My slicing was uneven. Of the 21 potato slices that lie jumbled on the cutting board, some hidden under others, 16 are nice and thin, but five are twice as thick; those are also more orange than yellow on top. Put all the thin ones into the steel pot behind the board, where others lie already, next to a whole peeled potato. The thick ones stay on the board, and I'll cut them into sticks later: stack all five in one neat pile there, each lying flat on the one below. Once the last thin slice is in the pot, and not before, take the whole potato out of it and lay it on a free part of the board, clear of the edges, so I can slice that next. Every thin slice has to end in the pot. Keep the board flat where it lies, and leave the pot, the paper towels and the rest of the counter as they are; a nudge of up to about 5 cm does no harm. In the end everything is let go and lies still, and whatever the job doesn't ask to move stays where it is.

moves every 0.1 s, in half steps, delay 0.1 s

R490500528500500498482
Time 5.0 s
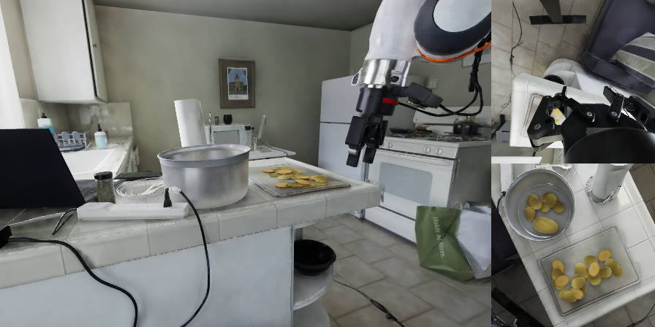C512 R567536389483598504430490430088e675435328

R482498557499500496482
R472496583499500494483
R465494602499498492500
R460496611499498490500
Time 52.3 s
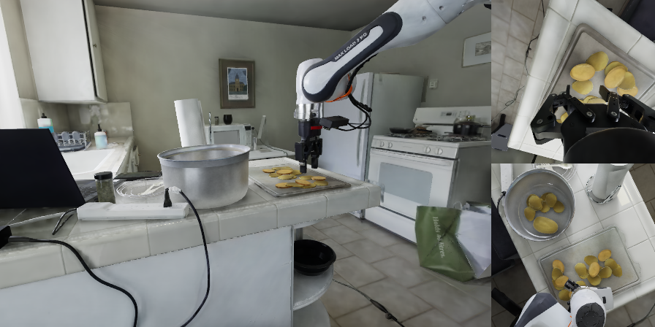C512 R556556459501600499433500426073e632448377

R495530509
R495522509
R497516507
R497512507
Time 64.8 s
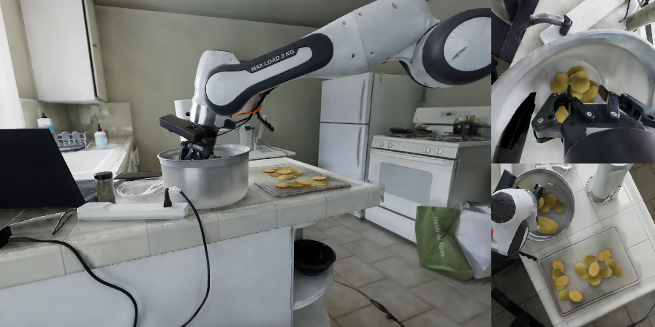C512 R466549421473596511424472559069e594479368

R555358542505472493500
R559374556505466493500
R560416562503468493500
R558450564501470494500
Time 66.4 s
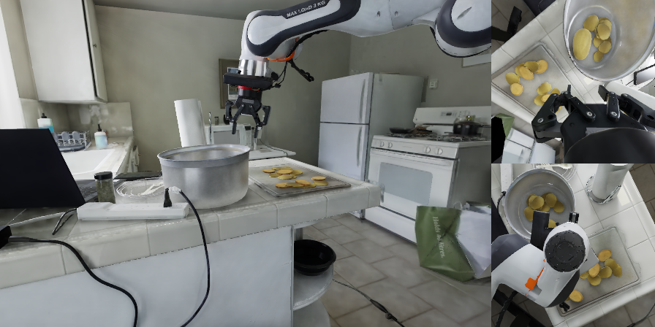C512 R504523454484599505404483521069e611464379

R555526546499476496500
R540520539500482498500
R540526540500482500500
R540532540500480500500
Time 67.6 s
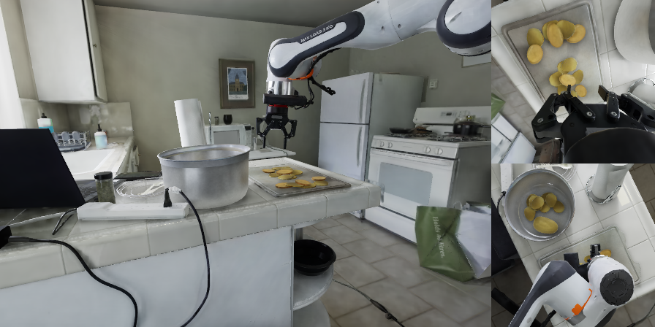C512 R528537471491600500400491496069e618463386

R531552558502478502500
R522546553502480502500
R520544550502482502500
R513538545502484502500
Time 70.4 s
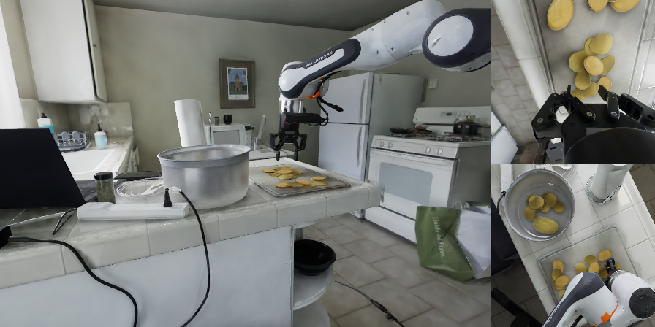C512 R541551487493600498403492477069e620470395

R503500495
R503500495
R503500495
R503500495
R503500495
R503500495
R503500495
R503500495
R503500495
R503498495
R503498495
R504498497
R502496498
R502498498
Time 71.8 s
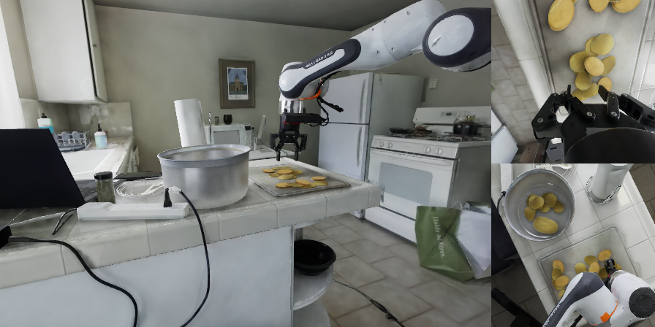C512 R541551487493600498403493477069e620470395

hold
hold
hold
hold
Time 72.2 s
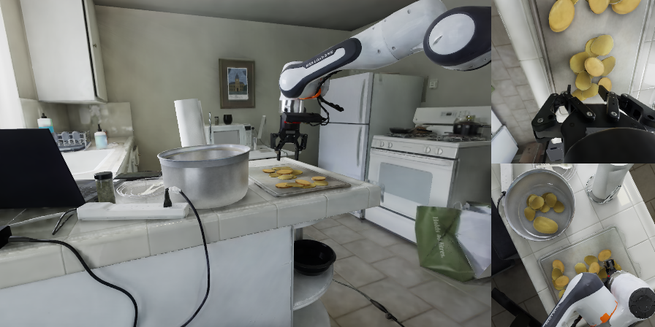C512 R542551487493600498403493477069e621469394

hold
R498514502501502504500
R496528503499504506500
R493536505499504506500
R491538507499502506500
R489534510499502506500
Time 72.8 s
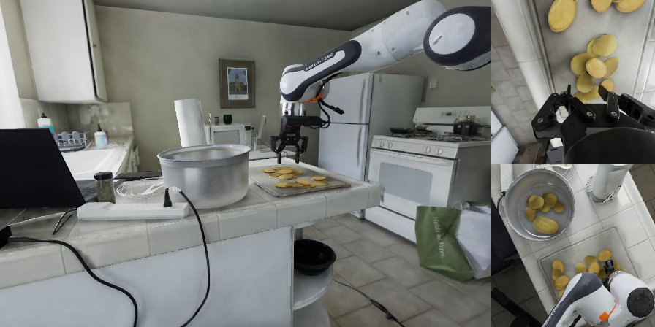C512 R542554486493600498403493478069e621469394

R486532512501502506500
R484528515501502508500
R484528515501502508500
R486524512499502506500
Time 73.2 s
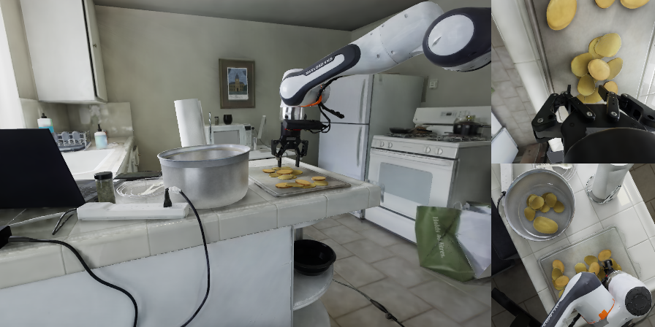C512 R542558486493600498403493478069e620470395

R486522512499502506500
R486520512499502506500
R486518512501502508500
R486516512501502508489
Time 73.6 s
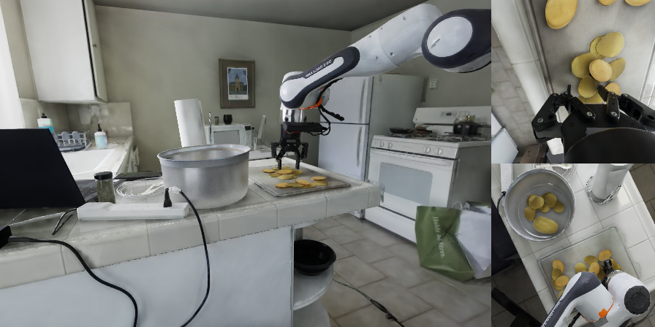C512 R543559486494600497403493478069e620470395

R487514510501502508489
R489510508499502506482
R489508508499502506493
R489508506499502506486
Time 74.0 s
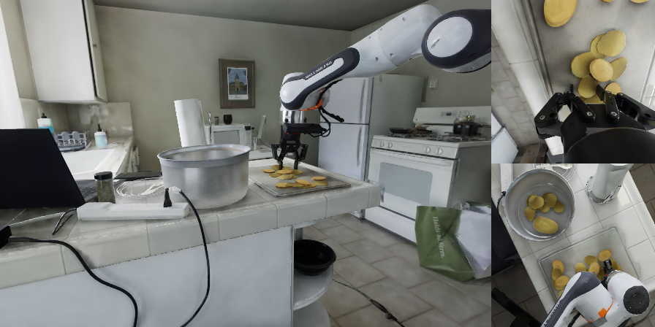C512 R542560486493600498403493478054e620470395

R490510503499502506493
R490510503499502506485
R490512503499500506490
R490512503499500506490
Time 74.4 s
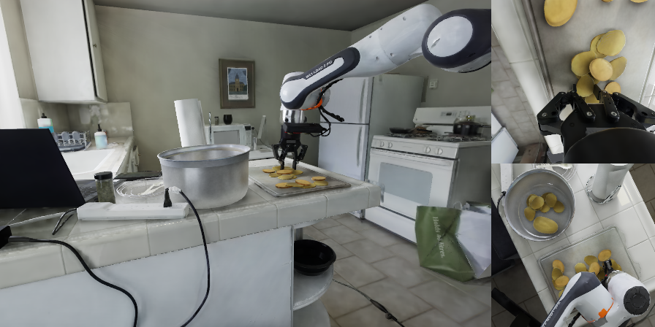C512 R542560487493600498403493478045e620470395

R490512503499500506490
R490512503
R490512501
R492512501
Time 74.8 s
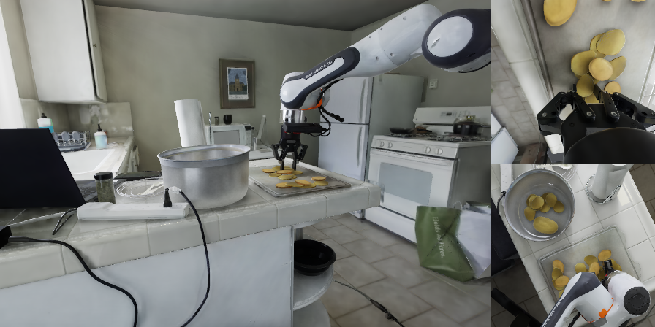C512 R542560487493600498403492478045e620470395

R492512501
R492512501
R494504501
R494496503
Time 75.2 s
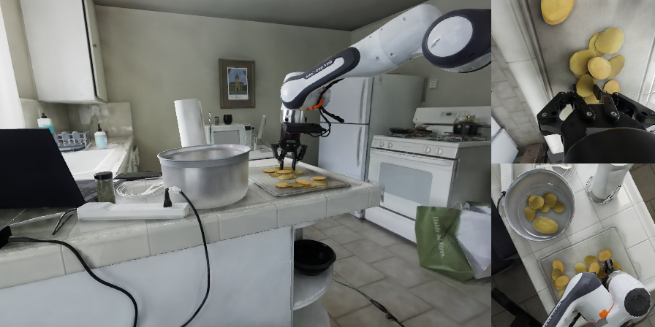C512 R542560487491600498403491479045e621470395

R497478505
R497460505
R497452507
R499442504
R502444502
R504450499
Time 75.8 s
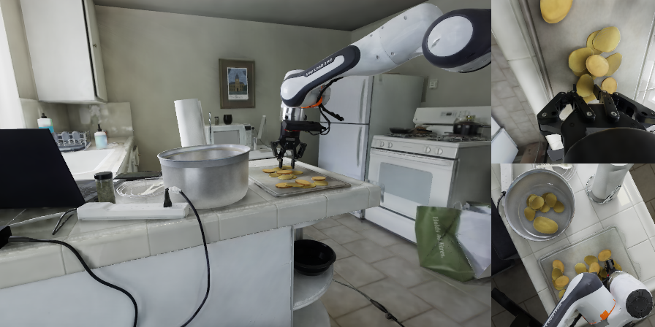C512 R541557488490599499403490480045e621470395

R504460497
R504468497
R504472497
R504472497
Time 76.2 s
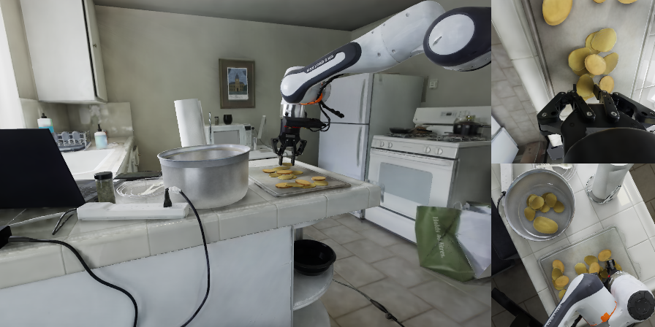C512 R541555488490599499403490479045e621469395

R504472497
R504476499
R502482500
R502492500
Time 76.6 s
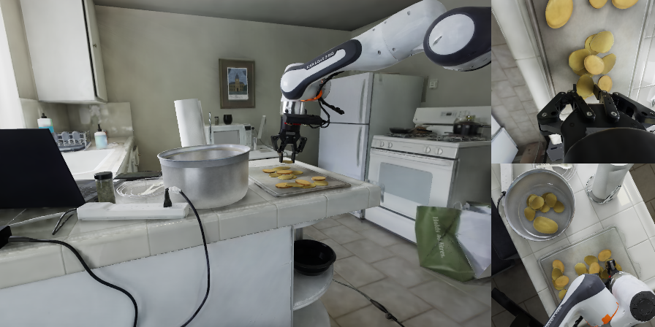C512 R541551488490599498403490479045e621469395

hold
R500504500
R500504500
R500504500
R500504500
R500504500
R500504500
R500504500
R500504500
R500504500
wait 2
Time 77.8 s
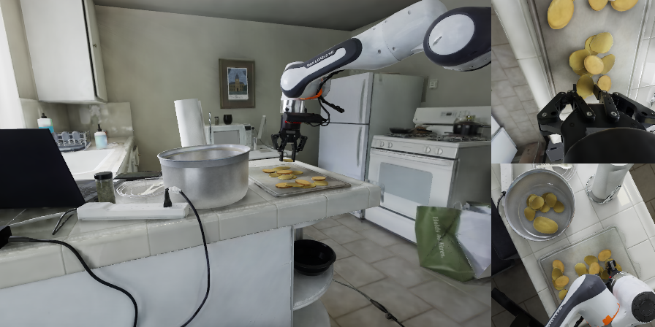C512 R542551488490600498403490478045e621469395

hold
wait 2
R470474474500512502490
R440448448501522504490
R414424424503532506490
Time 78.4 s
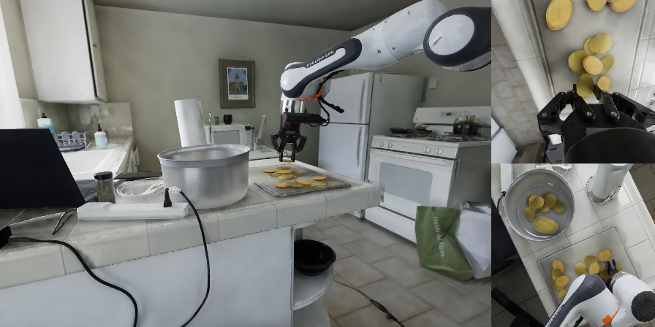C512 R539550486489599497402489481045e620468393

R402406410503536508490
R403400403503538508490
R411402406503538508490
R427420420501536506490
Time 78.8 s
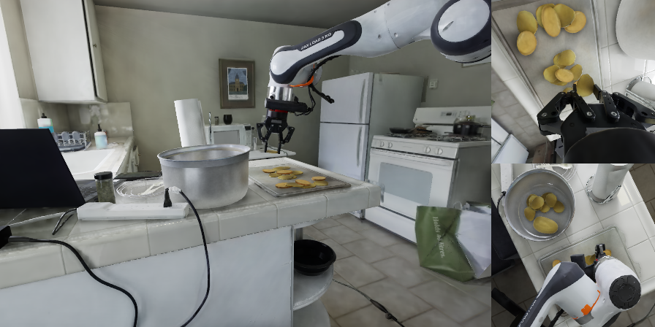C512 R524538474485599500401485495045e618465388

R443434432501532504490
R451446441498530502490
R470462462500524500490
R466466461500522500490
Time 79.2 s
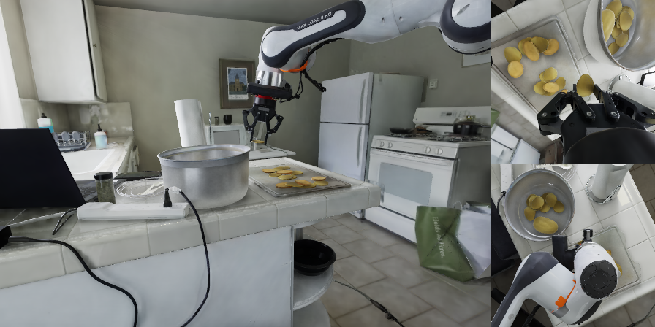C512 R512528463481598502402481509045e616462382

R457466458500524502490
R446460449500526502490
R458466460502522502490
R453470458502522502490
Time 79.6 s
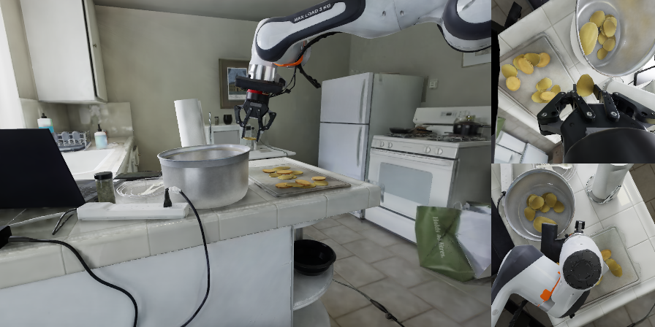C512 R505525456479598503404479518045e614461380

R449474457502524502490
R440476452502526502490
R450480465502522502490
R444486464504522501490
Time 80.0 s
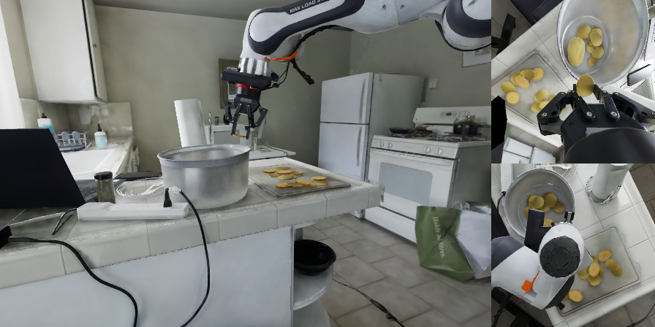C512 R497521447477597504407477527045e612461376

R440494464504524501490
R429496460505526503490
R441498472505520503490
R437504473507522503490
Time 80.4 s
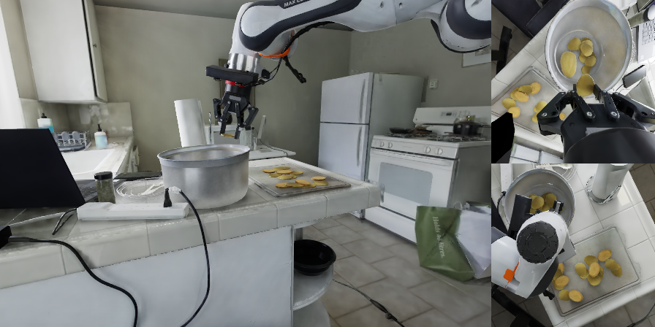C512 R489521438475597504410476536045e608463374

R435510473507524505490
R426516466507526505490
R440512477507522503490
R442528480509522503490
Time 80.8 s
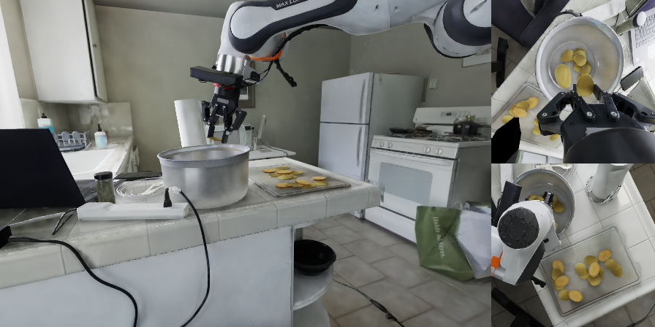C512 R481523431473596504414474544045e604466371

R443540484509524505490
R441554483509526507490
R454542489509520505490
R462554491509518503490
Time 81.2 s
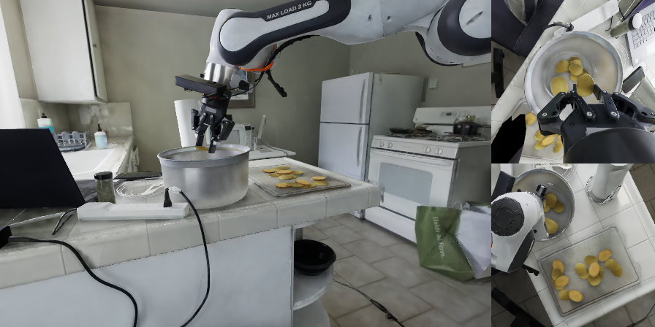C512 R472530424471595506420472552045e600470369

R471562494508516501490
R473570496508516501490
R480560499508512501490
R482556499508510501490
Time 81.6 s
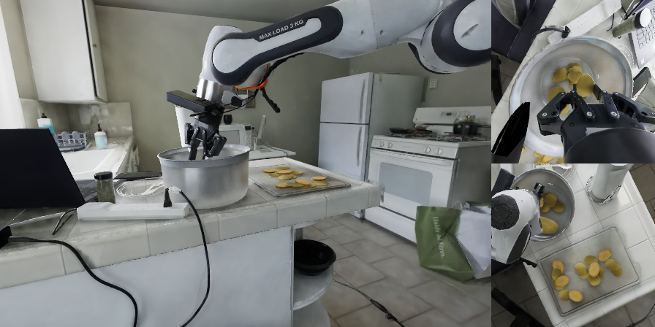C512 R468539422470595507422472556045e597474369

R486548500508508501490
R488542502508506499490
R490534501508506499490
R490528501510506499490
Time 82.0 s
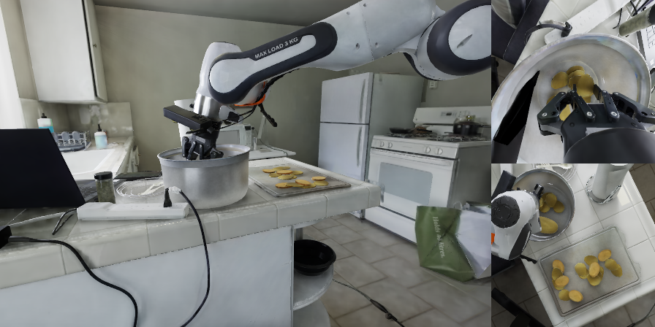C512 R466548421470595507423472557045e595477368

R490522501510506501490
R490518503510506501490
R492516503508506499490
R495512507508506499490
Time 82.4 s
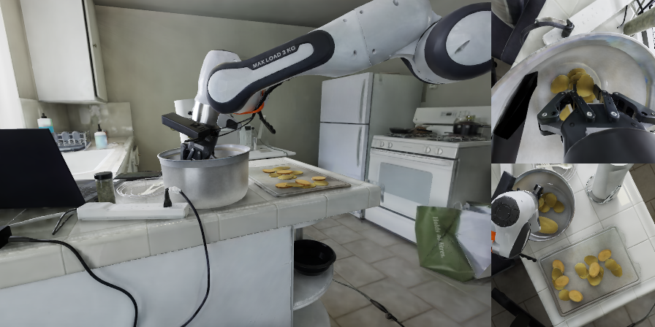C512 R465552420470595507423471557045e595478368

R495512507508504499490
R493512505510504499490
R493510505510504501490
R493506507510504501514
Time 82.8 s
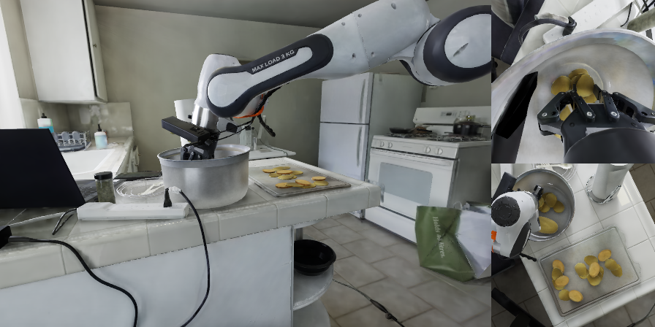C512 R465554420470595507423472557045e594479368

R495502507508506499512
R497500509508506499512
R497498509508506499500
R497498509508504499500
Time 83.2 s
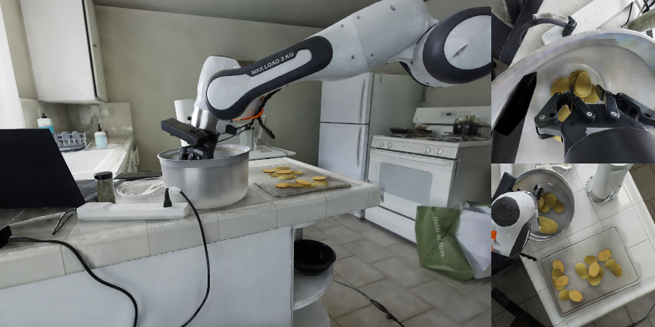C512 R465555420470595508423471557057e594479368

R495498507508504499500
R494498503506502499500
R496500503
R496500503
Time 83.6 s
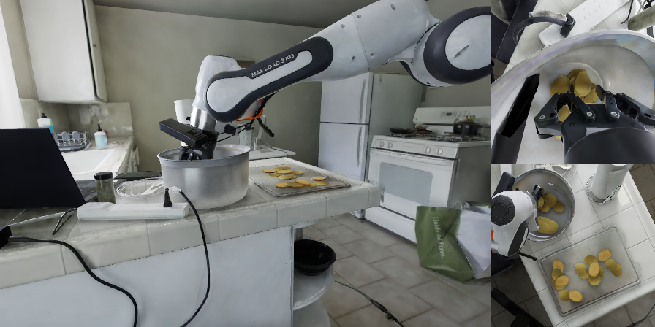C512 R464554420471595511424470558057e594479367

R499500504
R499500504
hold
hold
